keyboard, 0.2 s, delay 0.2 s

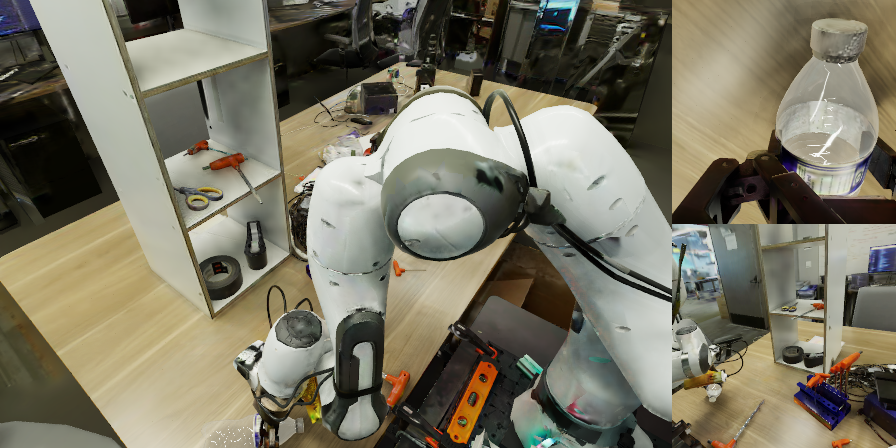R -147 819 323, -26 96 -4, 14 0 -99, 56. Camera 855, 0 65 76, 100 0 0

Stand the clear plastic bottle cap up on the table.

> a1 r3 x40
